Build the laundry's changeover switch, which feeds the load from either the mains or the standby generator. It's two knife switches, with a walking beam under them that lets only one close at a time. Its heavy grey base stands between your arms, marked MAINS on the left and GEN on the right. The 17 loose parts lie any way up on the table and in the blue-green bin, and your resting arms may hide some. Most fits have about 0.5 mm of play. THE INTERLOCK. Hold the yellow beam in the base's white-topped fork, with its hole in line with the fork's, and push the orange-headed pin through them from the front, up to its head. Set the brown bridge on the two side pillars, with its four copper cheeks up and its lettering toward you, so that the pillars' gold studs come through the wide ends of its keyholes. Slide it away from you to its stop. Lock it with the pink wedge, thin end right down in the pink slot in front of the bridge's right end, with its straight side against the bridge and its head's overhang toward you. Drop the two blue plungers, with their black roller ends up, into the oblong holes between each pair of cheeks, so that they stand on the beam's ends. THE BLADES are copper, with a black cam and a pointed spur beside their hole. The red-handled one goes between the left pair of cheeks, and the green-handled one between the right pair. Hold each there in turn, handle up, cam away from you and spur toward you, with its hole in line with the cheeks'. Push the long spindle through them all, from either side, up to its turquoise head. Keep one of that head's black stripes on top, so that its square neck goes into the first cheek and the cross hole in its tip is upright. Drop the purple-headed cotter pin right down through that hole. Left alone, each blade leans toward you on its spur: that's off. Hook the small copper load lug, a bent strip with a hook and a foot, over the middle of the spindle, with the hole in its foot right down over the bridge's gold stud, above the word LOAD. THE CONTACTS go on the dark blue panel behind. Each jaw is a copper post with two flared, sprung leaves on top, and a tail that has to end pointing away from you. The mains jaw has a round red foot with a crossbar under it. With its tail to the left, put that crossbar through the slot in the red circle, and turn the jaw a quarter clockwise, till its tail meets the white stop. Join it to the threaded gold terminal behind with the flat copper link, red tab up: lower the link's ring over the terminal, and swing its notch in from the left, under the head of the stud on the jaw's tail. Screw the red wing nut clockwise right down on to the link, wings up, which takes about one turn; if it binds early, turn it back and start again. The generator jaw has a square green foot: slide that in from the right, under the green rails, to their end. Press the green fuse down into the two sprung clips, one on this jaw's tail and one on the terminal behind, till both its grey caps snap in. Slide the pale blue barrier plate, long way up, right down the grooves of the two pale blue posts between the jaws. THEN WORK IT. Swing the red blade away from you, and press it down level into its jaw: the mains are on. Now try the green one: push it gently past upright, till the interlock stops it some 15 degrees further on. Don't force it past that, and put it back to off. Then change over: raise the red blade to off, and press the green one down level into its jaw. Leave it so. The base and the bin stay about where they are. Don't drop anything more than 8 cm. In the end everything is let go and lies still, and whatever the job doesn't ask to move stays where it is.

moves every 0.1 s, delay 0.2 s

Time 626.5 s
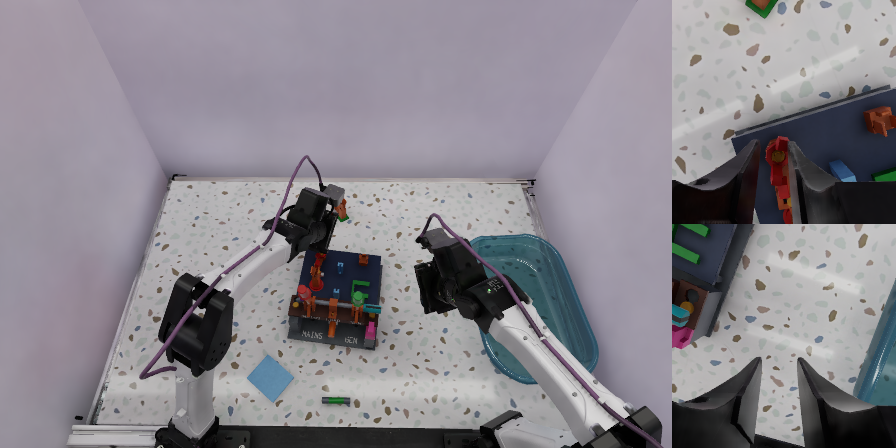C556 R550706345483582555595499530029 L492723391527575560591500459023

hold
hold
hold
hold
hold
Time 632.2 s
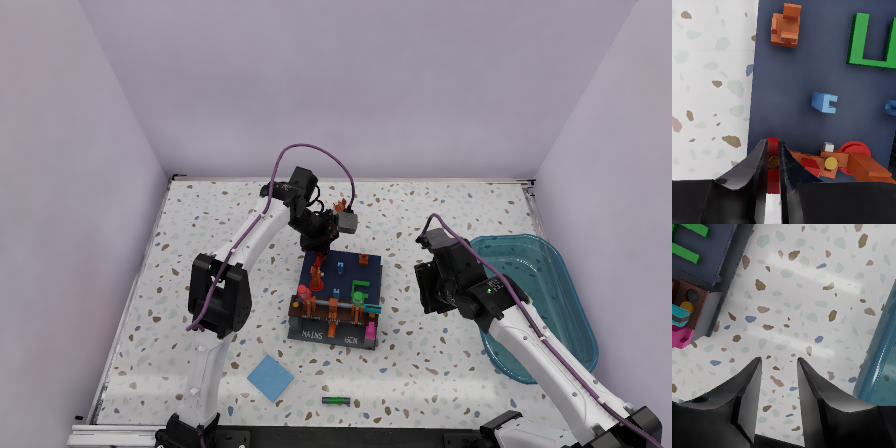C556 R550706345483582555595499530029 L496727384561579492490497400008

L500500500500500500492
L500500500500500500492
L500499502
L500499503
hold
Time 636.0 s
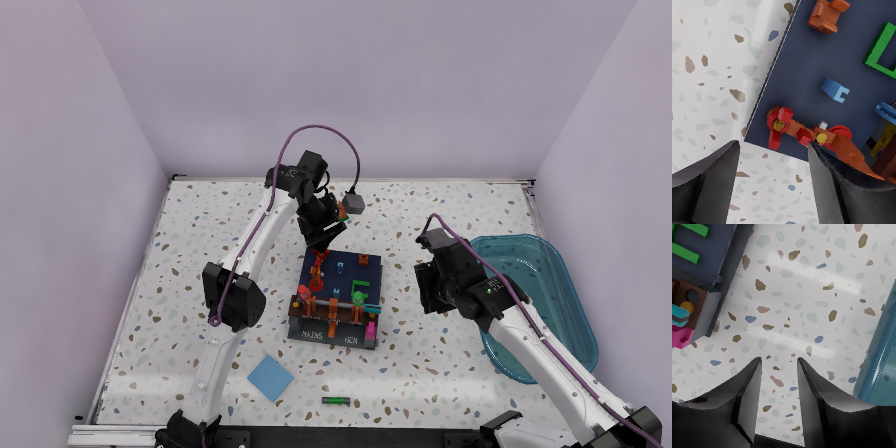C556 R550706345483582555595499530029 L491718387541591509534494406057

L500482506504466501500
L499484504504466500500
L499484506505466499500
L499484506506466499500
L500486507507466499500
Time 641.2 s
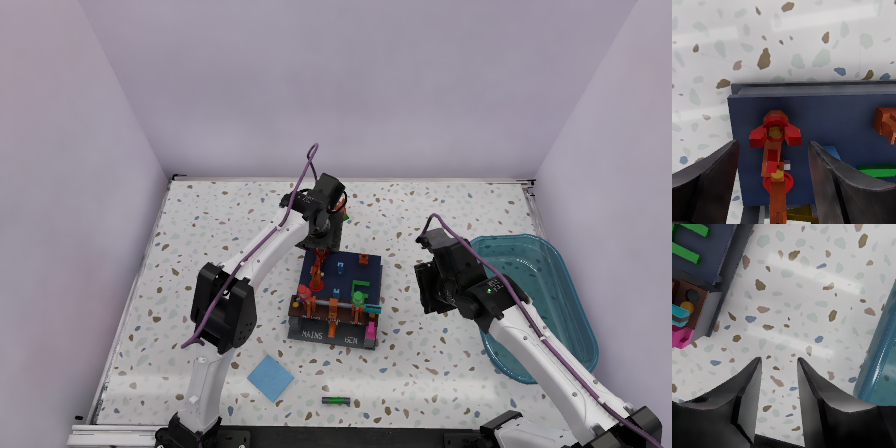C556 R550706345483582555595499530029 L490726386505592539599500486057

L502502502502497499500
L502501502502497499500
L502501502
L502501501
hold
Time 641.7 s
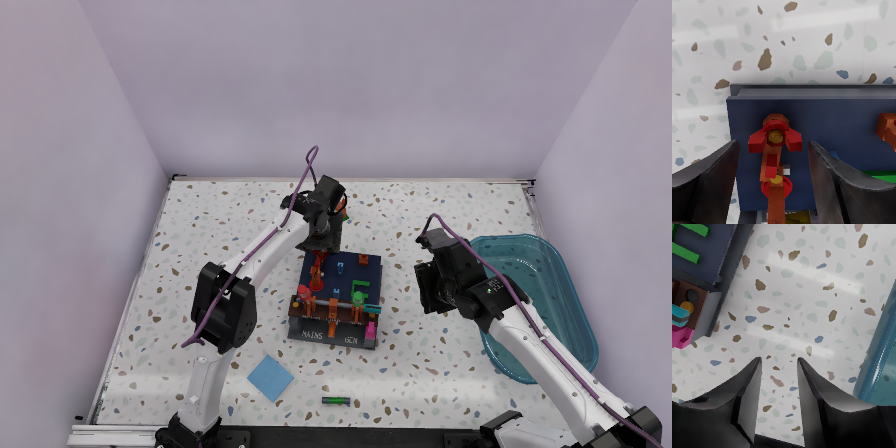C556 R550706345483582555595499530029 L490727387505592540599500488057

hold
hold
L500498501
L499497500
L499497500
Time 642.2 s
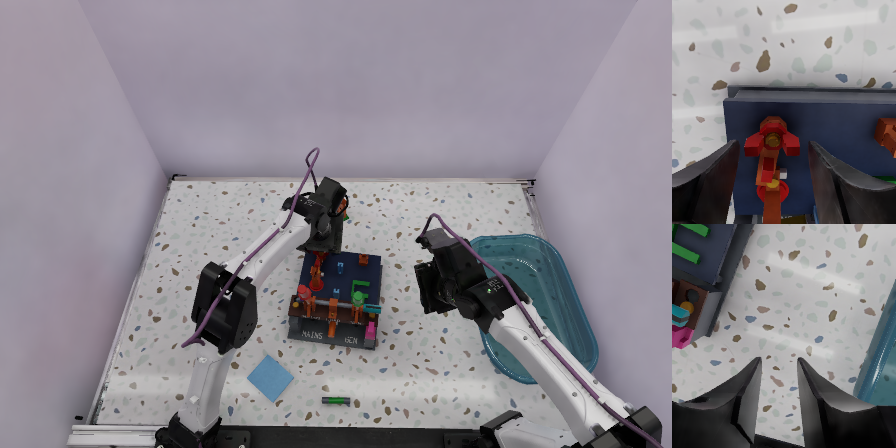C556 R550706345483582555595499530029 L490728387504591541599500490057

L499498500
L499497500
L500497500
L499497500
L499497500
L500497500
L499497500
L499497500
L500497500
L500497500
L500497500
L500497500
L500497500
L500497500500501500460
L500498500500501500460
L500498500500501500460
L500498500500500500460
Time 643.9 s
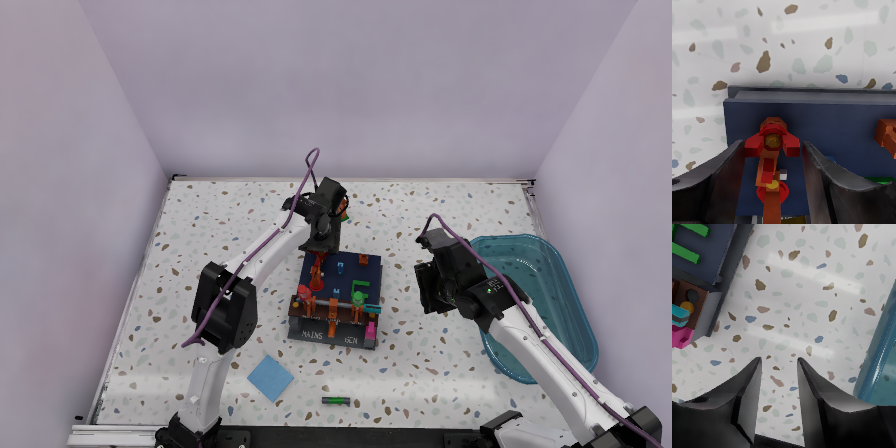C556 R550706345483582555595499530029 L490728387504591540599500490041

L500498500500500500460
L501497500500500500460
L501498500
L500498500
L500498500
L500498500
L500498500
L500498500
L500498500
L500498500
L502498499499506500490
L503497497497512499490
L504498498497519500490
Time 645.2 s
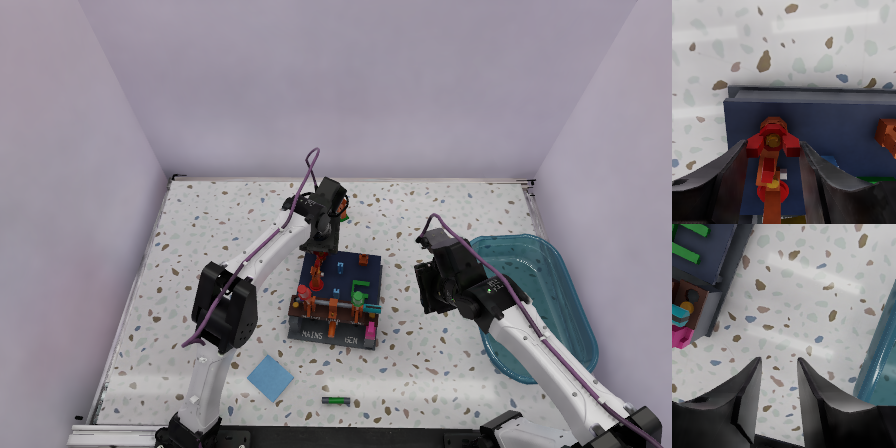C556 R550706345483582555595499530029 L490728387504591540599500489041

L505499499497523500490
L505499498498525500490
L504499498499525499490
L503498499500522499490
L502498499500519499490
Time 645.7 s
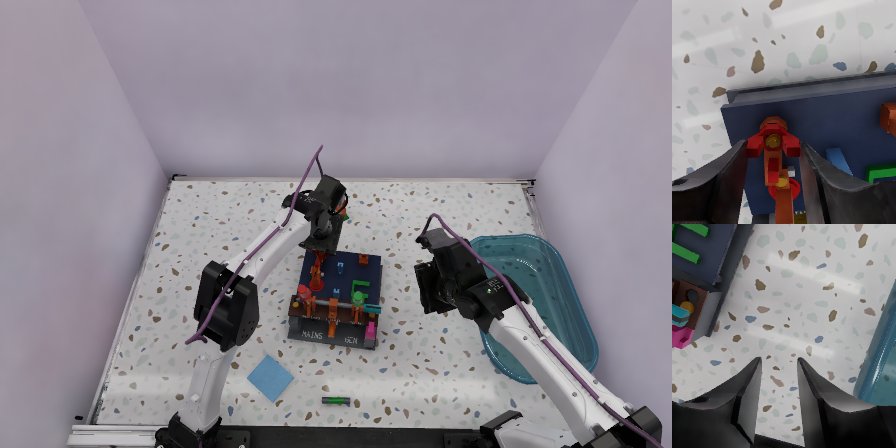C556 R550706345483582555595499530029 L491728387510593536595502470041

L502498499501514499490
L502498499501510499490
L501498499501507499490
L501498499501505499490
L501498499500504498490
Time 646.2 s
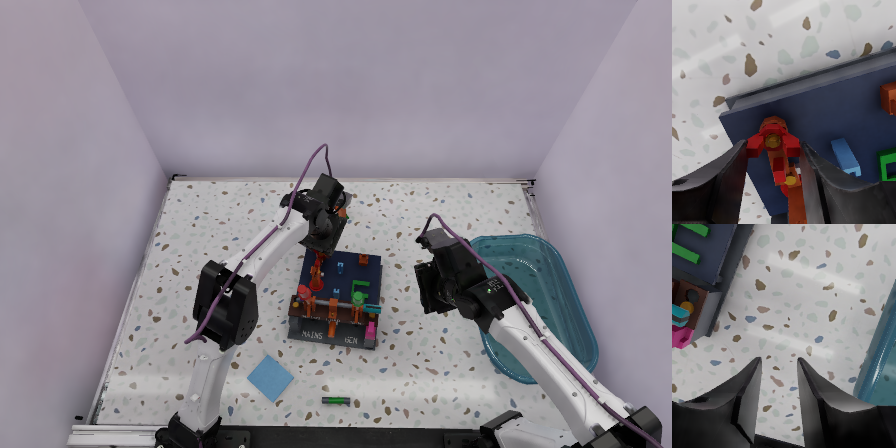C556 R550706345483582555595499530029 L491728387514593534590502457041

L501498500500503498490
L501498499
L501498499
hold
hold
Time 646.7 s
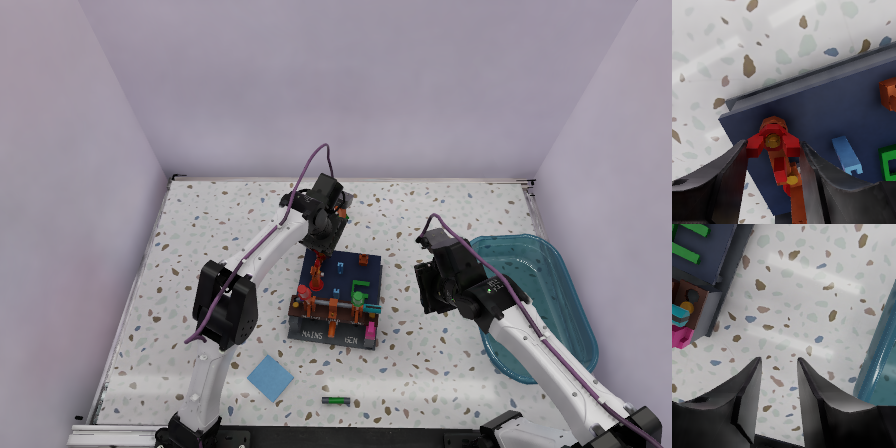C556 R550706345483582555595500530029 L491728387516593533589501454041

hold
hold
hold
hold
L501499499500499500528
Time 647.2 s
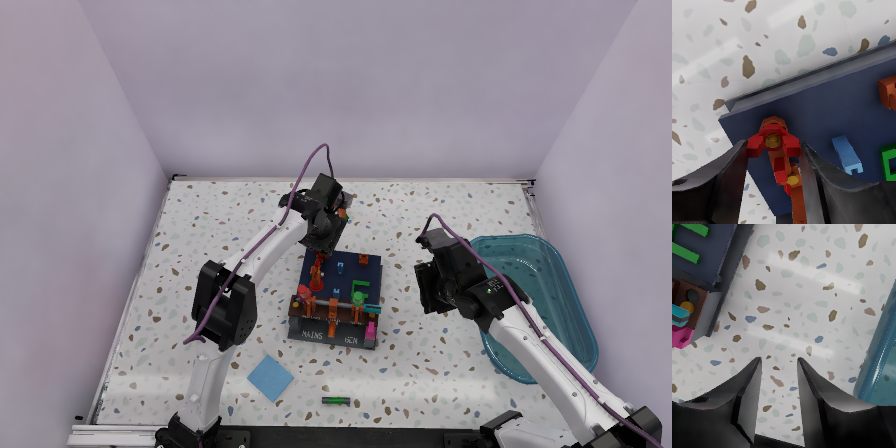C556 R550706345483582555595500530029 L491728387517593534588501453041

L501499500500499500528
L501499500500499500527
L500505501
L499514501498499502500
L499517501497499503500
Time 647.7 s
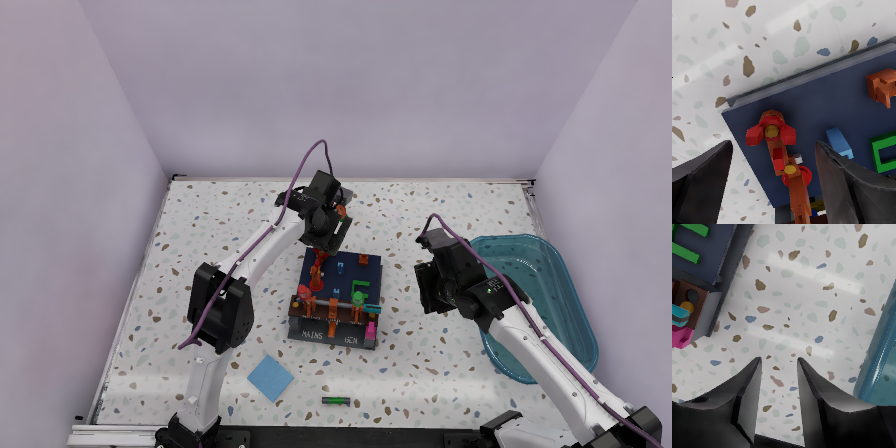C556 R550706345483582555595500530029 L491723386519591536588500453068

L499517501497499503500
L499514500498499503500
L498510499498499502500
L498499499
L497489499
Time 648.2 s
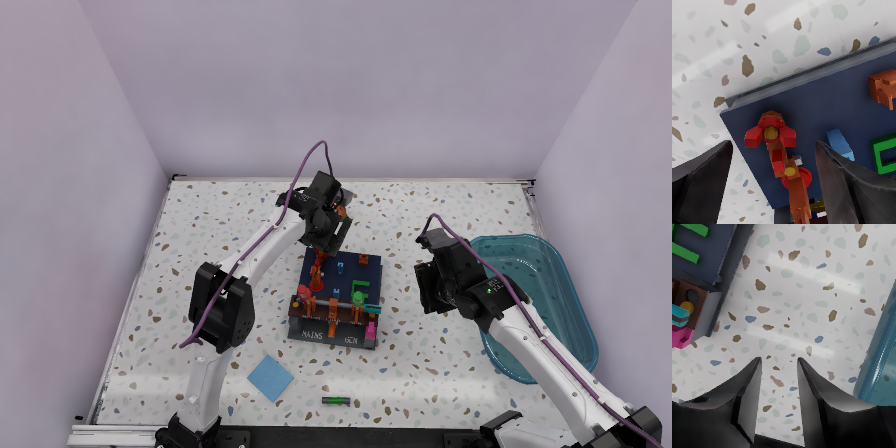C556 R550706345483582555595500530029 L491726386518592534589500454068

L496482496
L495476495
L493474493501497501500
L492469492502493501500
L493475490502491501467
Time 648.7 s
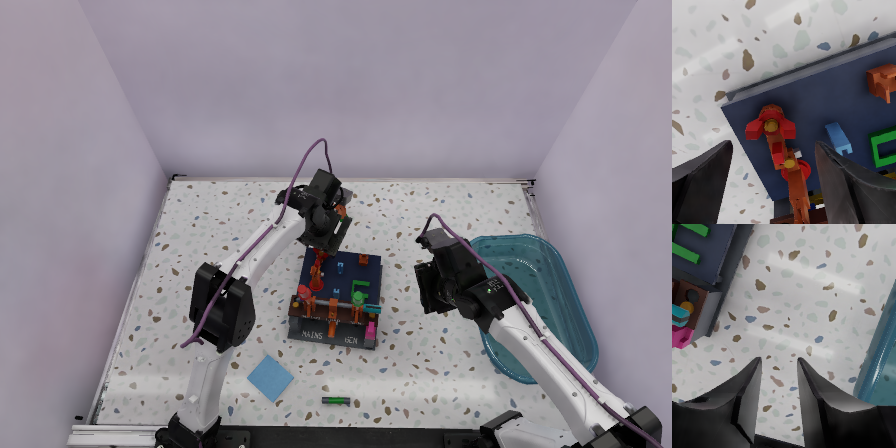C556 R550706345483582555595500530029 L491723385517593532589500454068

L493481488502490501467
L495487487502490501475
L496492486502492501500
L497495488501494501500
L498495490502495500500
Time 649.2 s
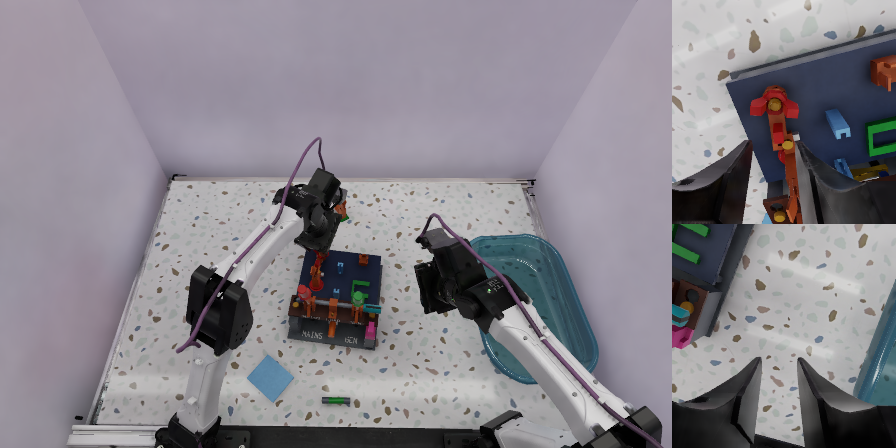C556 R550706345483582555595500530029 L489721381512594532593501464036

L499493493503495500500
L498492493503496500500
L500490495504497499500
L500489497504498499500
L500489499505498499500
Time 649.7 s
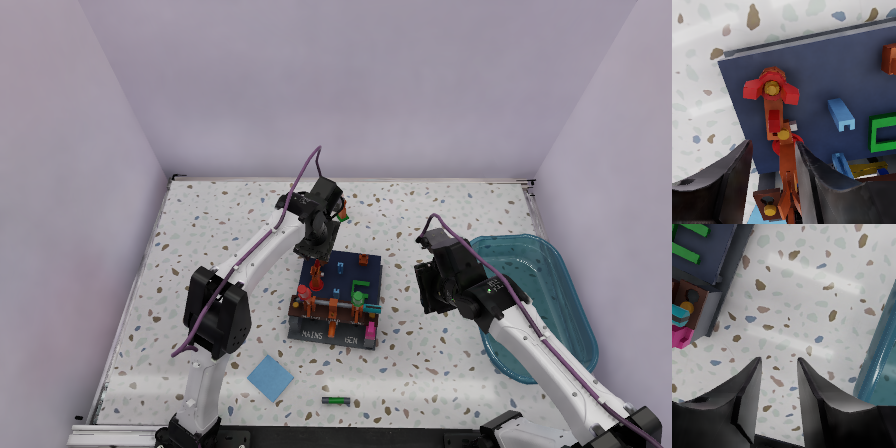C556 R550706345483582555595500530029 L488723377508595530595501468036

L500488501505499499500
L500488501505500499500
L500487501505500499500
L500487501505500499500
L501488501504500499500
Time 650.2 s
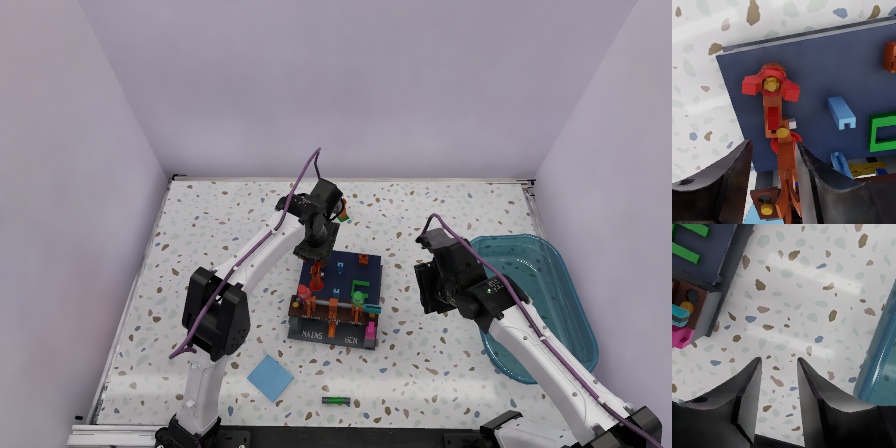C556 R550706345483582555595500530029 L488724377508595530595501470036

L501492502503500499500
L501498502
L500503501
L499504500
L500504500
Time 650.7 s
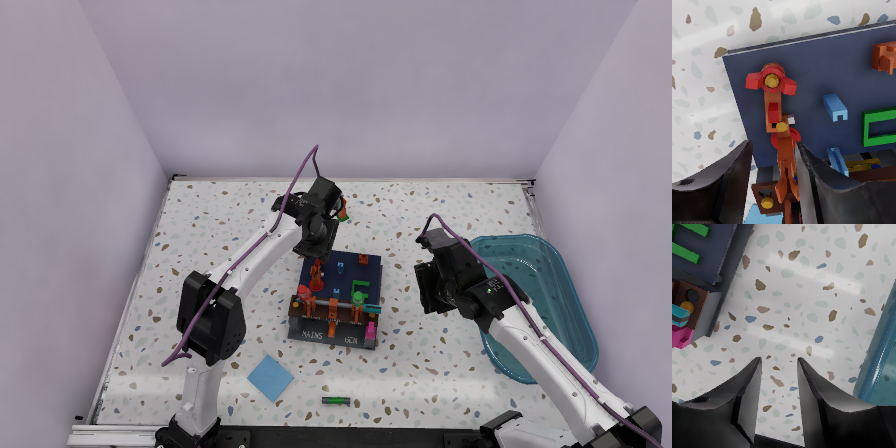C556 R550706345483582555595500530029 L488720377509593534595501470036

L499504500
L499504499
L499503499
L499503499
L500503500
L500502500
L500502500
L500502500
L500502500
L500502500
L500502500
L500502500
L500502500
L501510502499500501500
L502516505
L502520506499500502500
L502519507
L502516507
L501513507
L500512506
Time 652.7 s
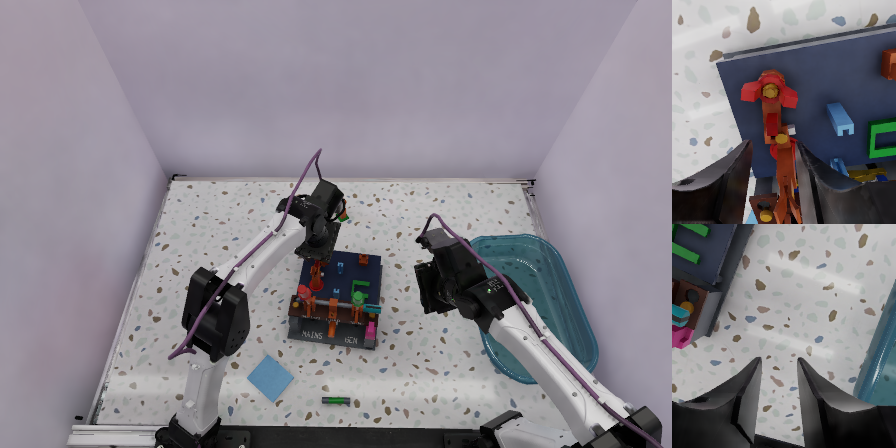C556 R550706345483582555595500530029 L489725378508594532595502470036

L500513505
L499511504
L500511504
L499511504
L499510503
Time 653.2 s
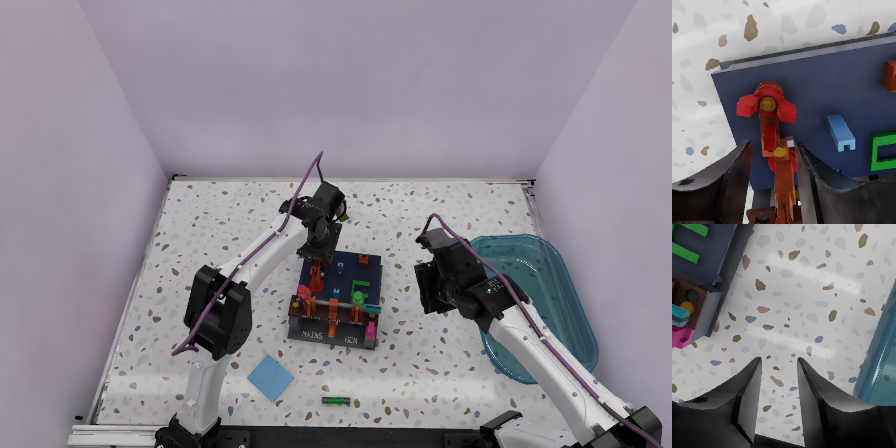C556 R550706345483582555595500530029 L489727379509594533595502470036

L499509502
L498507502
L498505501
L498505501
L498505501
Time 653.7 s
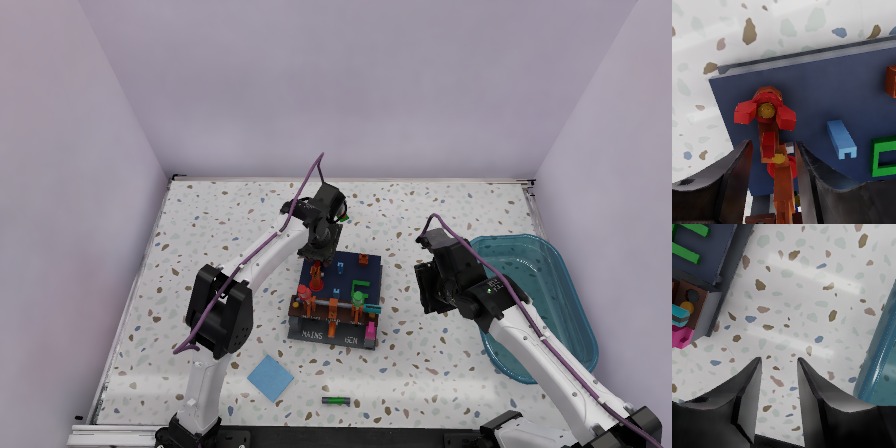C556 R550706345483582555595500530029 L490729380509594533595502470036

L498504501
L499504501
L499502501
hold
hold
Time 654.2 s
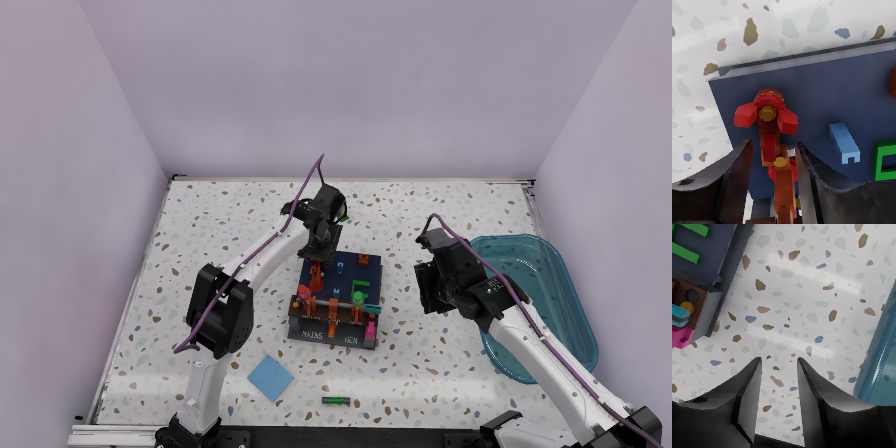C556 R550706345483582555595500530029 L489730380508594533595503470036

hold
hold
L500499500500501501464
L500499500500501501464
L500499500500501500477
L500499500500501500490
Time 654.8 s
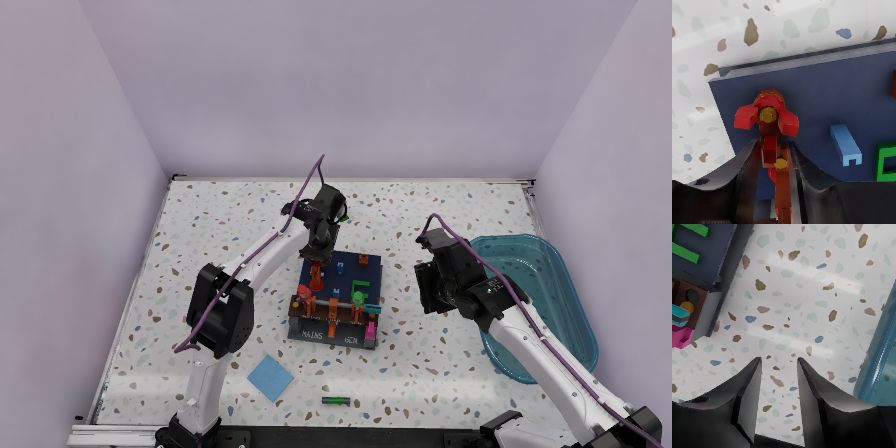C556 R550706345483582555595500530029 L489730380507594533595503470010

L501499500500501500491
L501499500500501500491
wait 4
L501499500499501498491
L502499499498501496491
L500499500499498496491
L498499501499494497491
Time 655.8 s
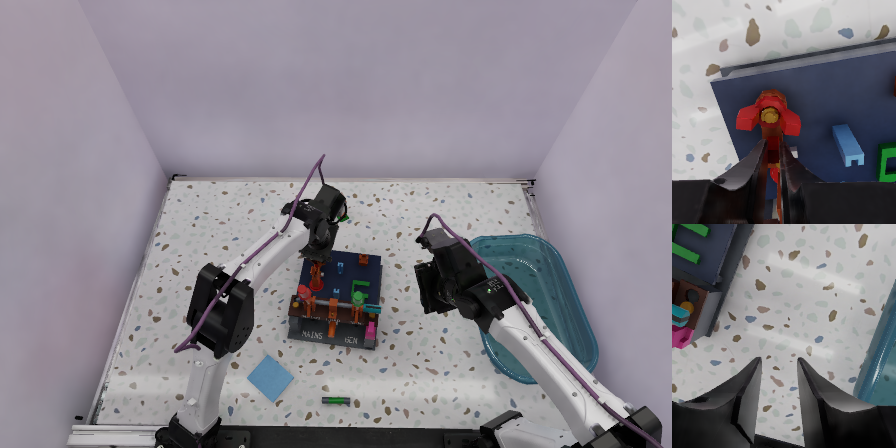C556 R550706345483582555595500530029 L489730380507594533595503469010

L499499500499491497491
L500498500500488498491
L500498500500486498491
L501498500500484498491
L501498500500484498491
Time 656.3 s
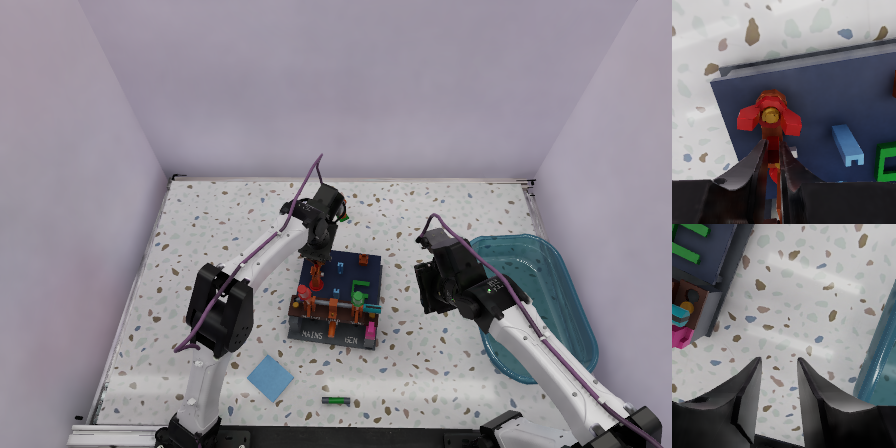C556 R550706345483582555595500530029 L489730380508594533596501473009

L501498500500484499491
L501498500500484499491
L502499501500485499491
L501499500501488500491
L500499501501491500491
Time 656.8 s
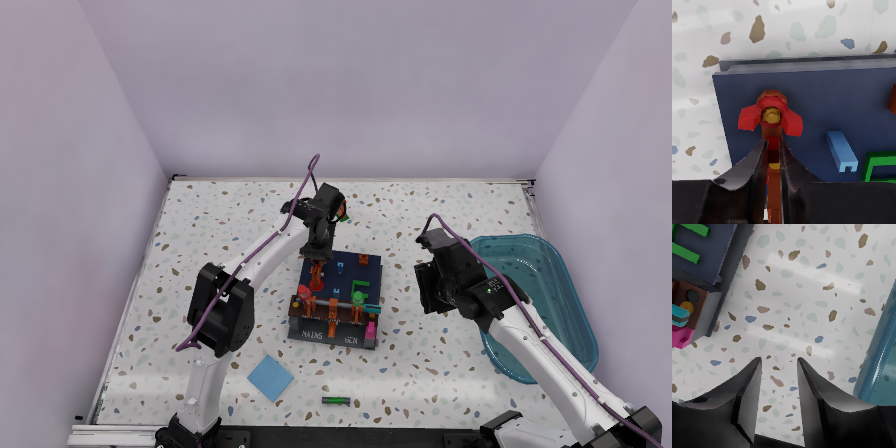C556 R550706345483582555595500530029 L489730380505594532599499485009

L500499501501492500491
L500499501501492500491
L500499501501492500491
L500499501501493500491
L500499501501494499491
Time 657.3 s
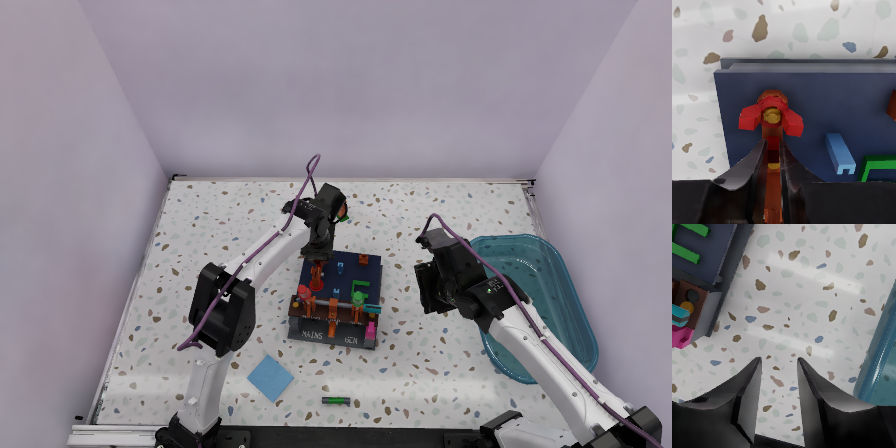C556 R550706345483582555595500530029 L489730380504594533599501488010

L500499501500495499491
L501499501500496499491
L501499501500497499491
hold
hold
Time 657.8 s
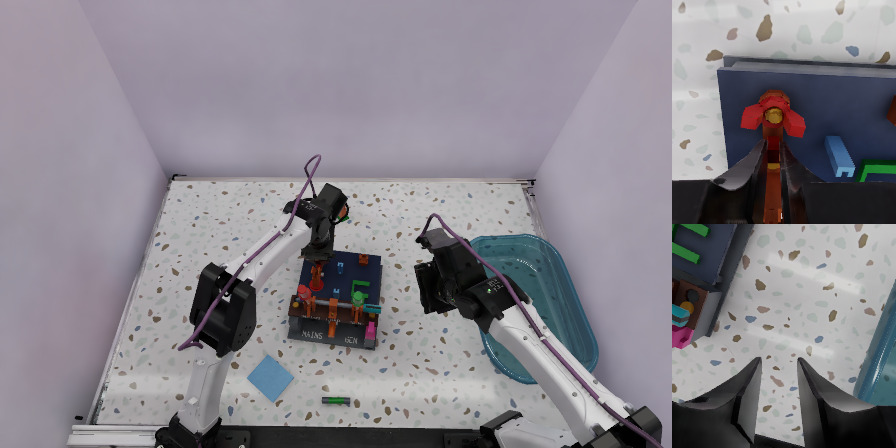C556 R550706345483582555595500530029 L489730380502594533600501493010

hold
L501499500501500499515
L501499500501500499515
L501499500500501499514
L500499500500504500500
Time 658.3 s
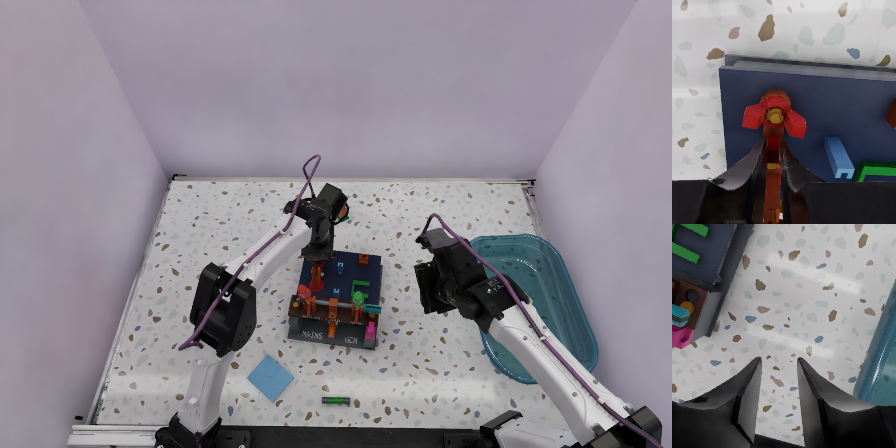C556 R550706345483582555595500530029 L490730380501594533600500497022

L499499499500505501500
L500499499500506501500
L500499499500505501500
L499496498500505501500
L499493497500504500500
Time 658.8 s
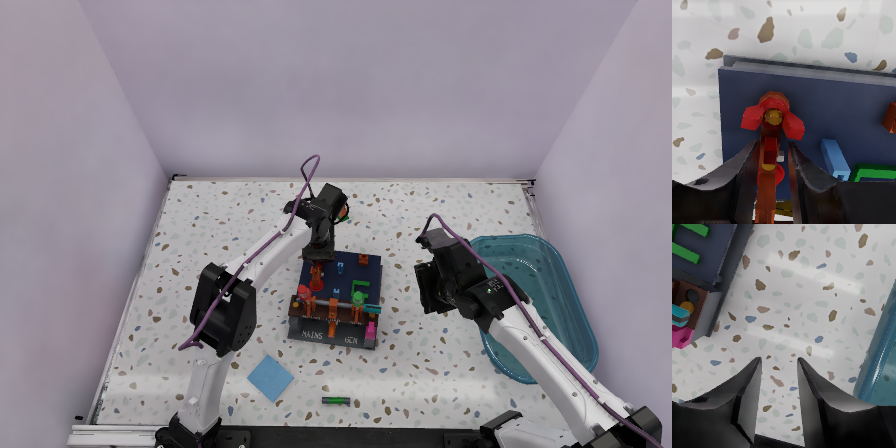C556 R550706345483582555595500530029 L490730380502594534600500496024

L499486496
L499479494501502499500
L500469491500504498500
L500459488500506497500
L508451498503511493519
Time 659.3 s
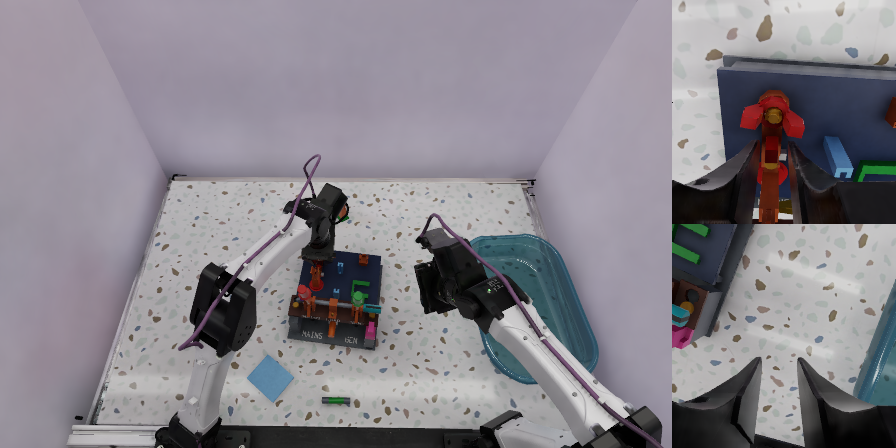C556 R550706345483582555595500530029 L489730380502595533600501493024

L515448508507516488519
L518457521509519486514
L517468528510522485500
L514475537512522485500
L513483542513523485500
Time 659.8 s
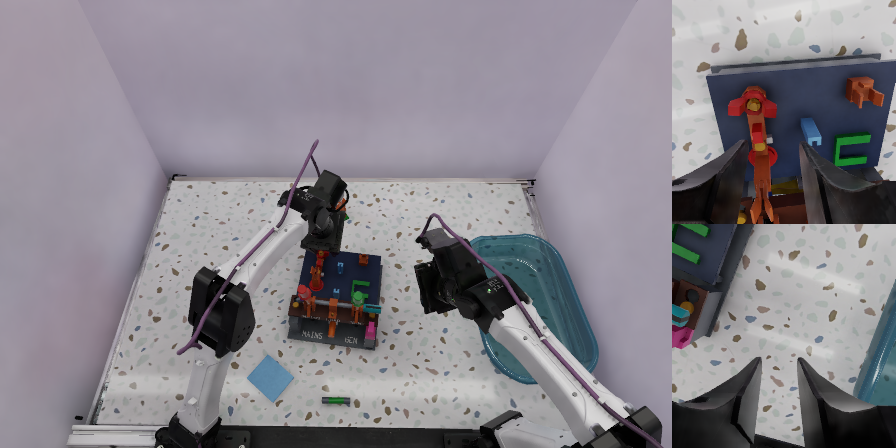C556 R550706345483582555595500530029 L495717383518591536597491476043

L514492544514523486500
L516497543514524487500
L515499542516524488500
L514496543518524487500
L512496543521523488500
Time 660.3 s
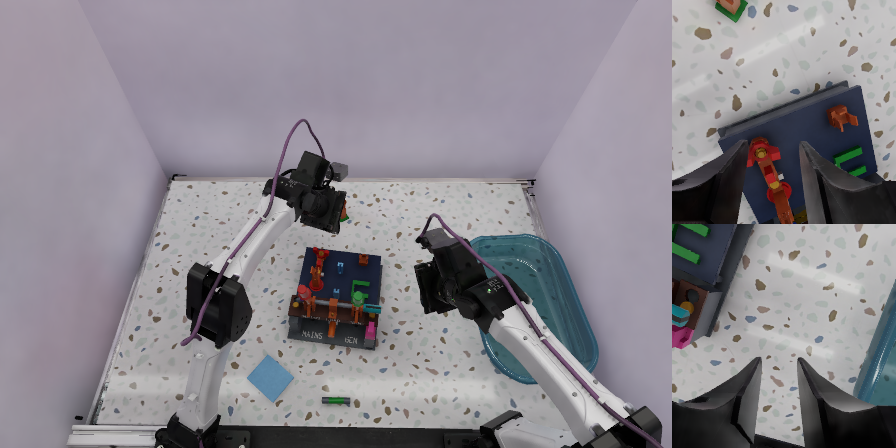C556 R550706345483582555595500530029 L498714398541581542585482451043

L510495543522523488500
L509497542524522489500
L508500539524522490500
L505503537524522491500
L504506534524522492500
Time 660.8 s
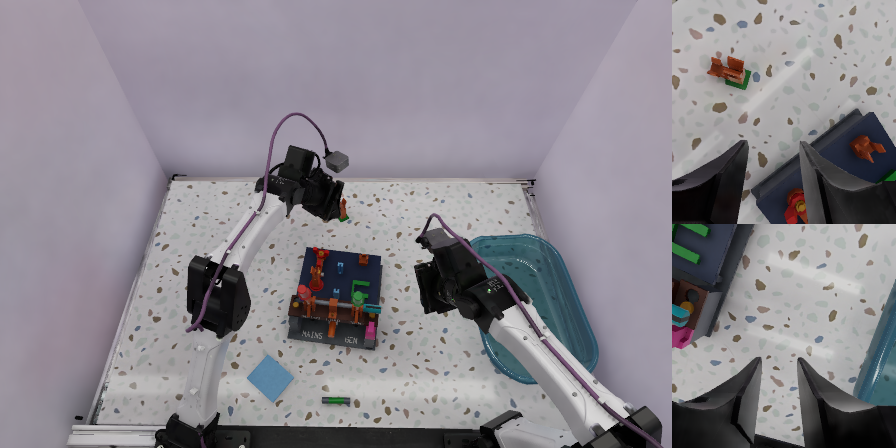C556 R550706345483582555595500530029 L499713412560565547569487429043

L500516531521519494500
L497523527518515496500
L498520519513511497500
L501522512508508498500
L504520507504506498500
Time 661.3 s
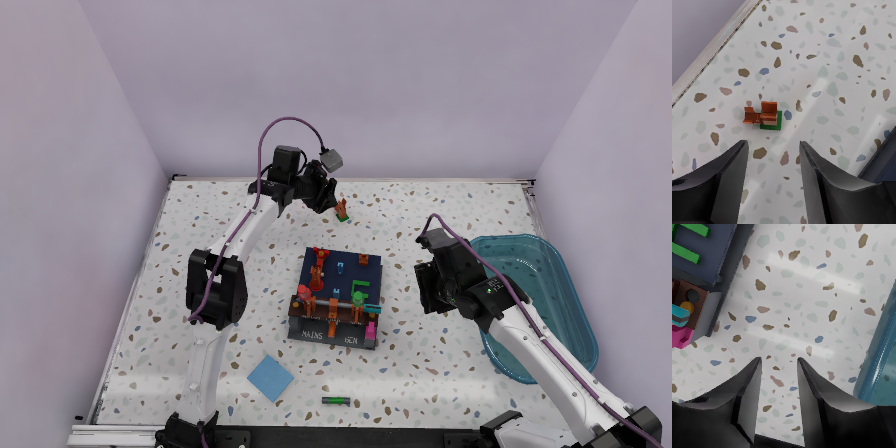C556 R550706345483582555595500530029 L497718423571551548555501417043

L505521504502504498500
L504523502499503498500
L503523500498503498500
L504520500498503498500
L504518499498502498500
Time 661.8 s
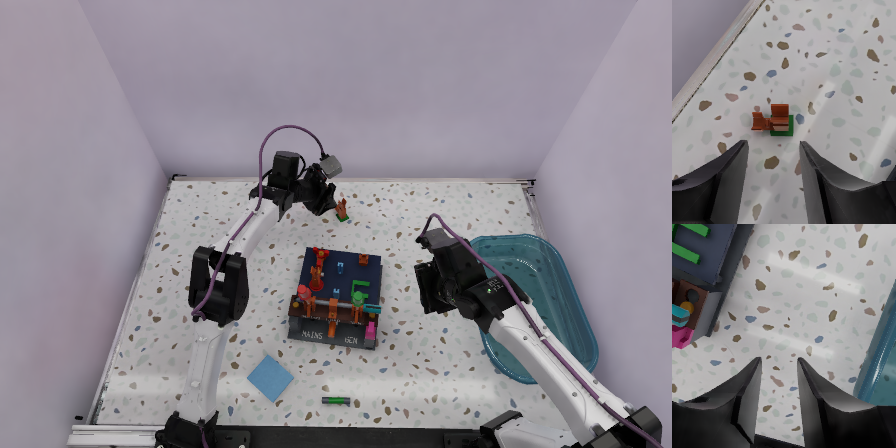C556 R550706345483582555595500530029 L498723425573549547553504415043

L503517499498502499500
L503517498498502499500
L503519498498502499500
L504517498498502499500
L503515498498502499500
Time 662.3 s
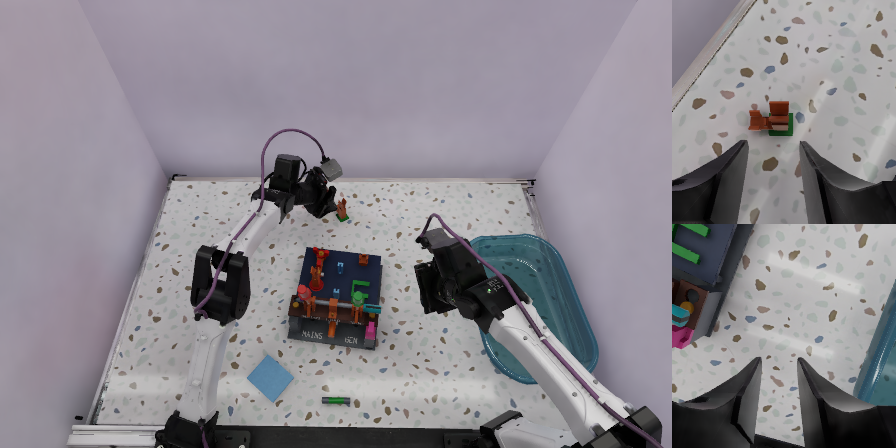C556 R550706345483582555595500530029 L498726425573550547552503415043

L503513498
L503510498
L503509498
L503509498
L503508498
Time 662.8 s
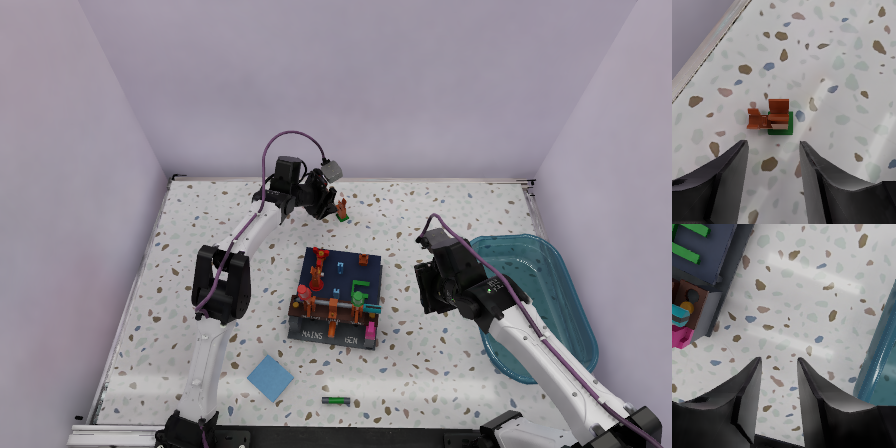C556 R550706345483582555595500530029 L498728425573550546552502415043

L503506498
L502502499
hold
hold
hold
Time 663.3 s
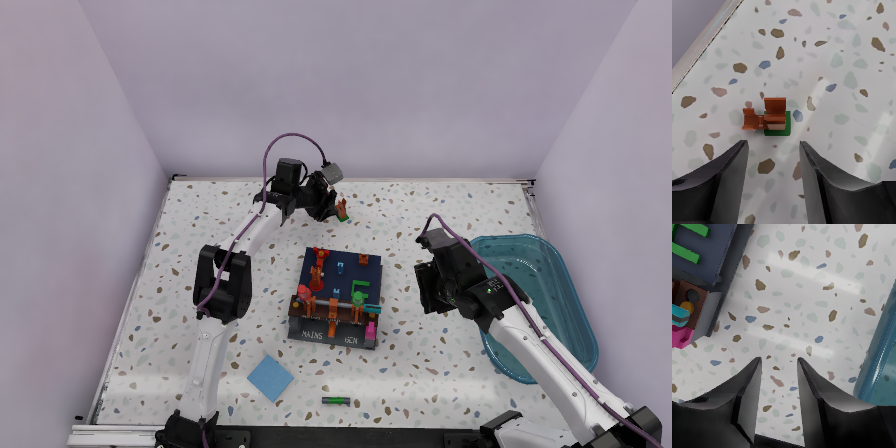C556 R550706345483582555595500530029 L499730425574550545551501414043

hold
L505507503
L510511505
L512514508
L513508508
L513499509
L511492509
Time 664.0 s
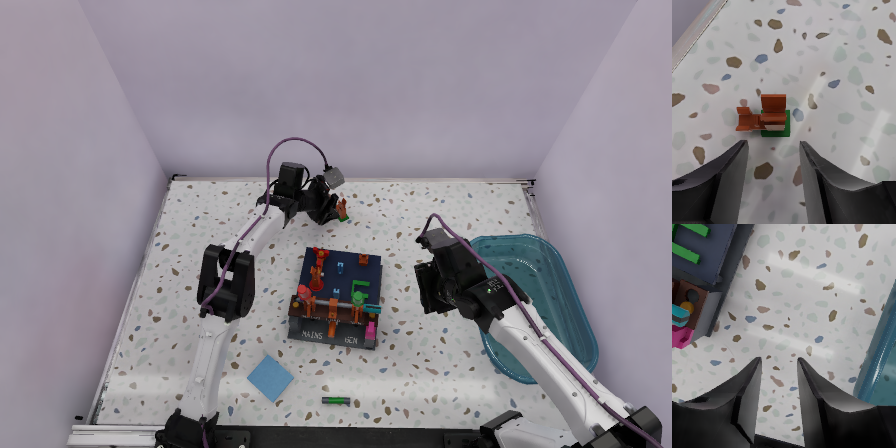C556 R550706345483582555595500530029 L501738425574551543550499413043

L509490510
L508494509
L506497508
L506498507
L506500505499497500500
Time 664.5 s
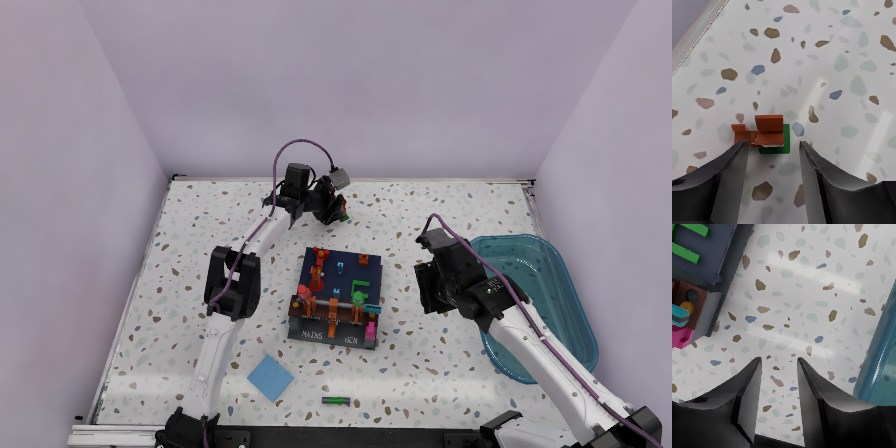C556 R550706345483582555595500530029 L504738427576549543549501413043

L505499503498497500500
L504499502498497500500
L502496502498497500500
L501493502498497500500
L501492502499497500500
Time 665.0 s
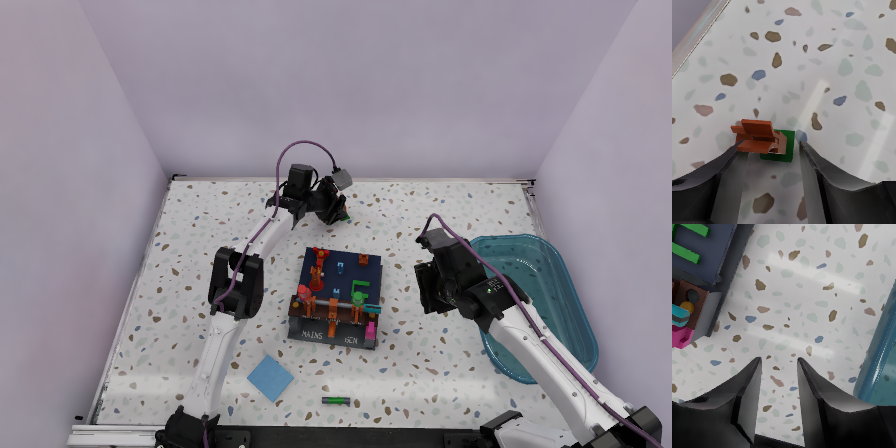C556 R550706345483582555595500530029 L505740428576549543549501413043

L500493502499497500500
L500495501499497501500
L500495501
L501495501
L500497501
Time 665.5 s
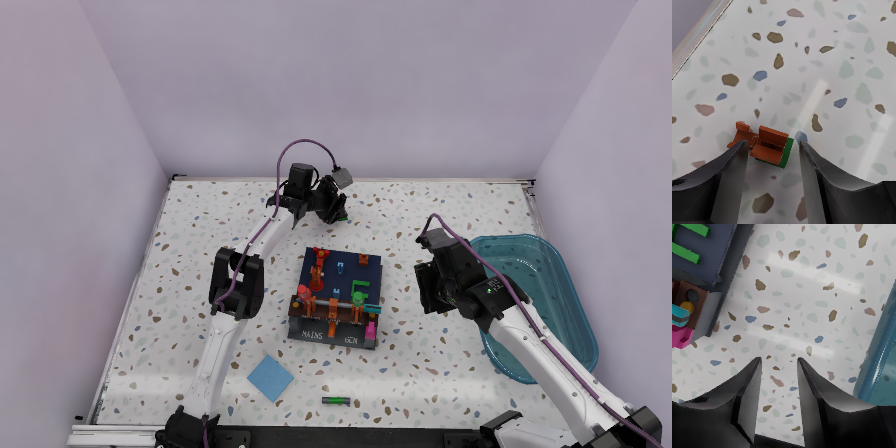C556 R550706345483582555595500530029 L505739429575550544551500414043

hold
hold
hold
L500499500500501499460
L500499500500501499460
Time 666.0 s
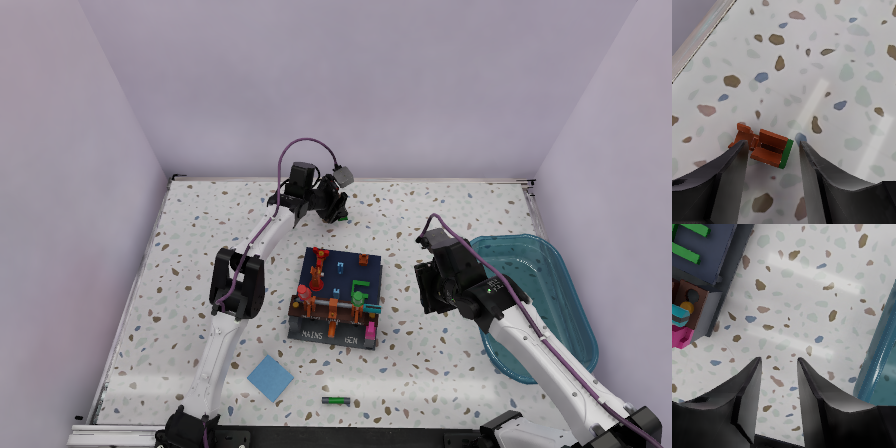C556 R550706345483582555595500530029 L506738429574550545551500414043

L500499500500501500469
L500500500500501500479
L500500500500501500479
L500502500500501500479
L500504499
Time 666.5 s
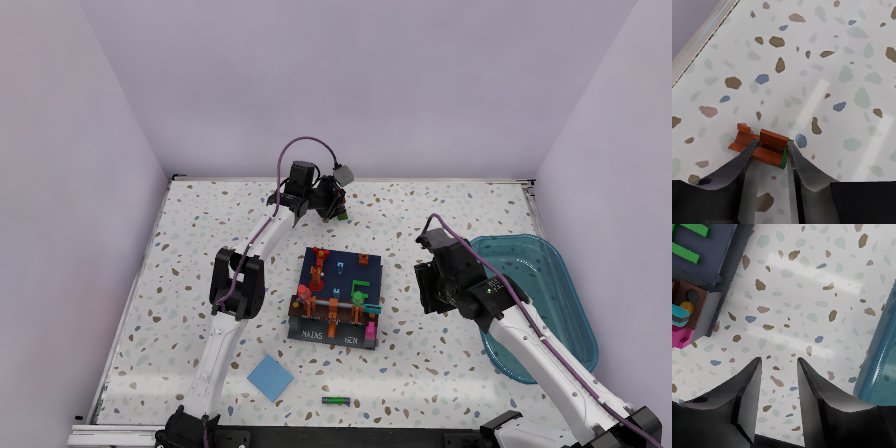C556 R550706345483582555595500530029 L506737429574550545551501414021

L501504499
hold
hold
hold
hold
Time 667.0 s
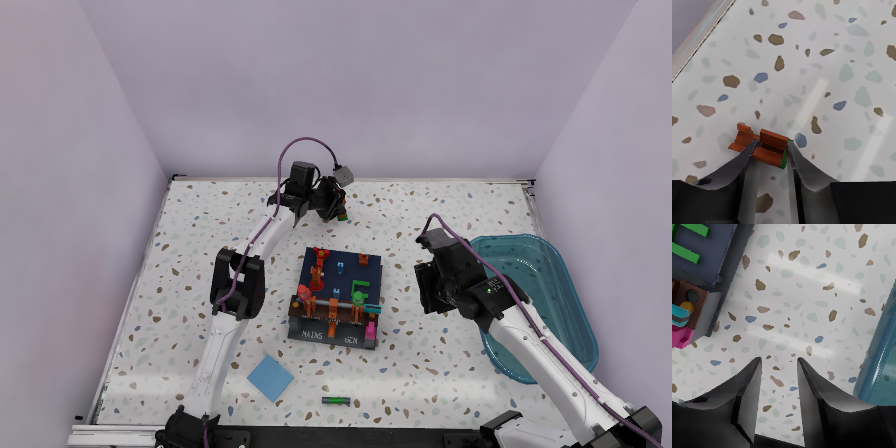C556 R550706345483582555595500530029 L506738429574551544551500414021

L500499500501500500524
L500499500501500500524
L499499500501500500523
hold
hold
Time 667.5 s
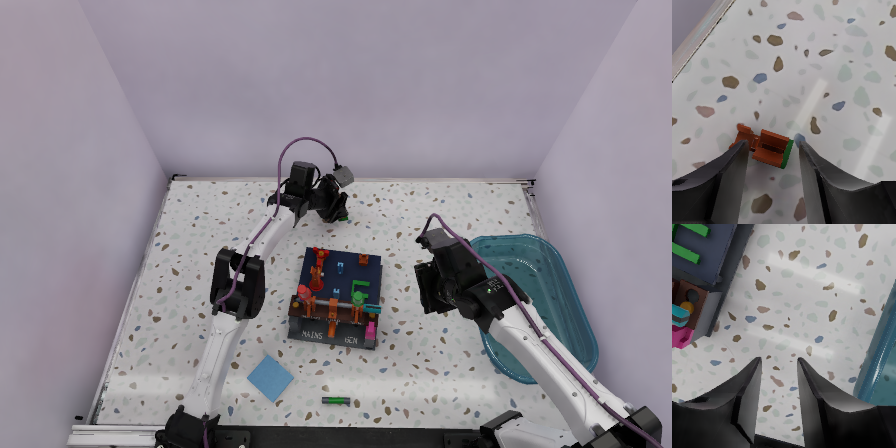C556 R550706345483582555595500530029 L506738429574550544551500414044

hold
hold
L495491498
L491484496
L487477493
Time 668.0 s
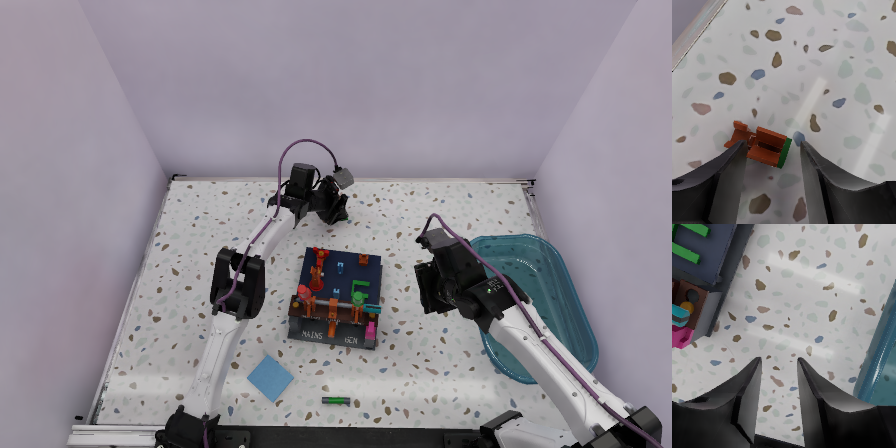C556 R550706345483582555595500530029 L506740428574551543551499414044

L485462495503500498500
L483451499506499497500
L481448500507499497500
L486460500506499498500
L492470502505500499500
